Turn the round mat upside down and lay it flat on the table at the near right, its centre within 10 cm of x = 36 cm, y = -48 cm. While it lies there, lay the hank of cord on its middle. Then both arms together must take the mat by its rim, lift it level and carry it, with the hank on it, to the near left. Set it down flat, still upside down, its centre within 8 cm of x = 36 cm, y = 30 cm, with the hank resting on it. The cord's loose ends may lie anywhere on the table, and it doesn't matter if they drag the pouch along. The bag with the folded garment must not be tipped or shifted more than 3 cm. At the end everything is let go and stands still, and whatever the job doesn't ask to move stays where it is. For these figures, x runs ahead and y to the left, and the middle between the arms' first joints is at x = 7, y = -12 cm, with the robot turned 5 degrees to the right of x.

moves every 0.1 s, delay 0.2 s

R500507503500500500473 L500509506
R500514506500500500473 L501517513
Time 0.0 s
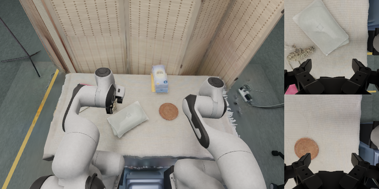C559 R580730350499600498493498400085e571645233 L458730362500600499490499400085e447643245

R500527513500500500473 L506534525500500500488
R500540518499500500488 L511549534499500500488
R500548524 L521558540497500500460
R499551527 L531561542496500500460
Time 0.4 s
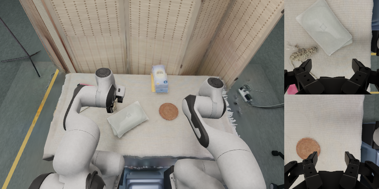C559 R580732352499600500492500400058e571644235 L458733366500600502490503401079e447642249

R499549531499488502500 L544557541495487499460
R498546534501476503500 L553550541495475498460
R497543536502464505500 L560542539495463498460
R496540537503458507500 L563537536495457497467
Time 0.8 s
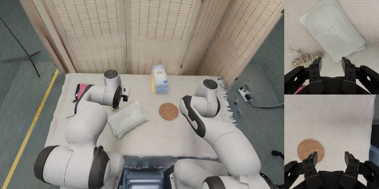C559 R581744360499600501498501400058e572639247 L465748376500600502495502400038e450637267

R495538539504454508500 L566534532496453496481
R494537541505453508500 L567532528496451496500
R493538542505453508500 L568531524496451496500
R493540542505453507500 L569531521496450496500
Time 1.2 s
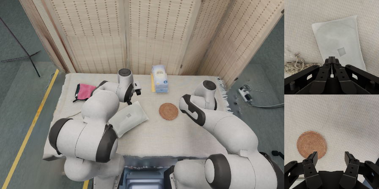C559 R581755369493600505539507408058e576636262 L482758386502600500537499407001e454636287

R492542541505452507500 L570532517496450496500
R492545540505452506500 L571534514496450496499
R492547536506452506500 L569537510496451496499
R491550534506453505500 L567540508496451497499
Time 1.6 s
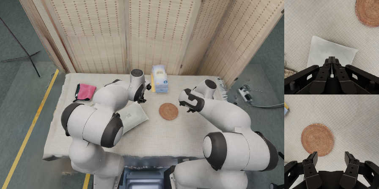C559 R579765380482598505577518438058e577637280 L502766391505600500578496437001e458639300

R490552529506453505500 L562545503496451498499
R489553525506453506500 L558550501496451498499
R487551519504465505500 L548553497497464499499
R487549514502477504500 L538555495498477500499
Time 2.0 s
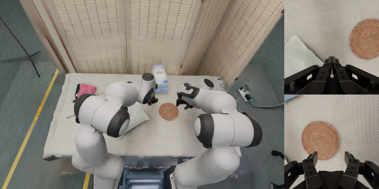C559 R577777388475597501595525483058e575641298 L521776391510600500598490483001e464644312

R490540510501488502500 L525549496499488501499
R492532507501494502500 L516542497500494501499
R495520506501497501500 L509527501500497501499
R498511505 L504515503
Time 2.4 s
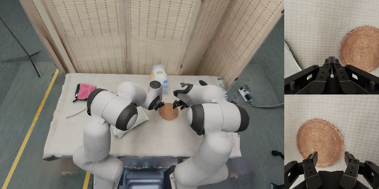C559 R573791391472596496596528507058e573647311 L533791387511599500599489508001e471650321

R499506505 L502507505
R500503504 L501503505
R499504503 L501503503
R500504502 L501504502
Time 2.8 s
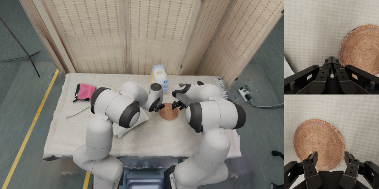C559 R573793391472596496596528508058e572649314 L534794388511599500599489509001e473653323

R500504501 L501504501
R500504501 L502504500
R499503501 L502504500
L501503500
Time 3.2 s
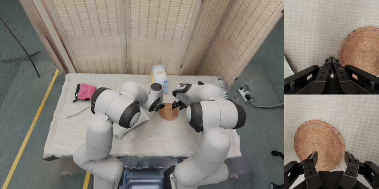C559 R573794392471596497595529509058e572649314 L534794388510599501599490509001e474653323

L500502501
hold
hold
hold
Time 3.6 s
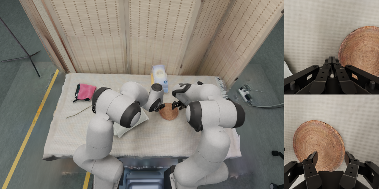C559 R573794392471596497595529509058e572650315 L534795388510599500599490510001e474654324

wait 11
R501504499 L501502498
R501508498 L503505497
R502511498 L504507496
R502513497 L504508495
R502515497 L503510496
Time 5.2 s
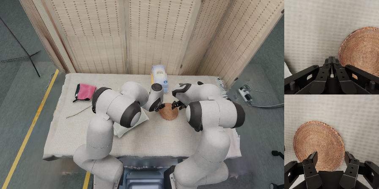C559 R572795392471596497595529509058e572650316 L535795388510599501599490509001e474654324

R502515497 L502511497
R501514498 L501511498
R500512499 L501510498
R500511499 L501509499
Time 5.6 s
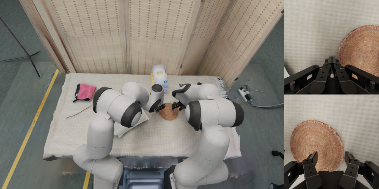C559 R573797392471596497595529508058e572651317 L535797388510599500599490509001e475655325

R500509500 L501507499
R500508500 L501506500
R500507500 L501505500
R500507501 L501504500
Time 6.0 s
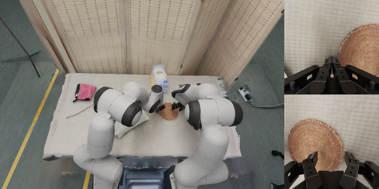C559 R573799391471596497595529508058e572651318 L535798387511599500599489509001e475655326

R500506501 L501504500
R500506501 L501504500
R500506501 L501504500
R501504501 L501503500
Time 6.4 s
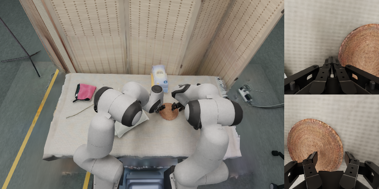C559 R573799391471596497595529509058e572652318 L535799387511599500599489509001e475656326

R500503502
R500502502
R500502502 L500499502
R500502502 L500499502
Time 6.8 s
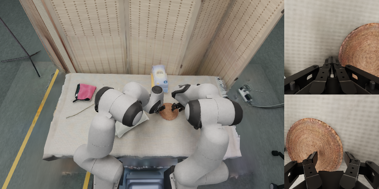C559 R573800391471596497595529509058e573652319 L535800387510599500599490509001e476656326

R500502502
hold
hold
hold
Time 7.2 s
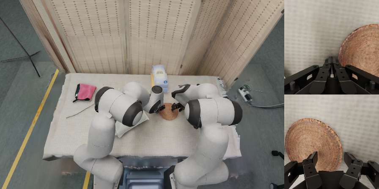C559 R573801391471596497595529509058e573652319 L535800387510599501599490510001e476656326

R499498500
R499498500
R499498499
R499497499500500501492 L502501500
R499497499500500501492 L503502500
R497497499500500500485 L505502500
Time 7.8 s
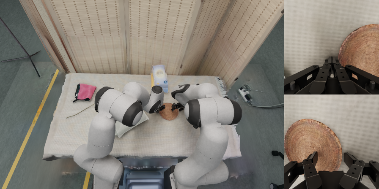C559 R573801392471596497595529509058e572653320 L535800387510599501599490510001e476656326

R495497498500500500492 L507502500
R493497497500500500486 L507502500
R491497497500500500493 L507502500
R489494496499500502493 L507503500
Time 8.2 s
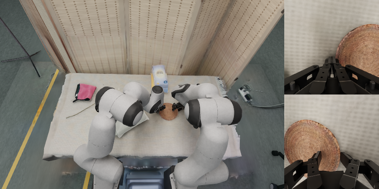C559 R573801392471596497595529509043e573653320 L536800387510599501599490509001e476656327

R484491493498500503500 L508504500
R482484493498500508500 L508504500
R480477493497499513500 L508504500
R478469493497499520500 L508503500
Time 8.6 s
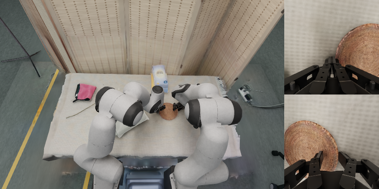C559 R574800393472596498596528509036e573653319 L536800387510600501599490509001e477657327

R476462492496499524500 L508504500
R475459492496499528500 L508504500
R473458491496499529500 L508503500
R469459490495498530500 L508503500
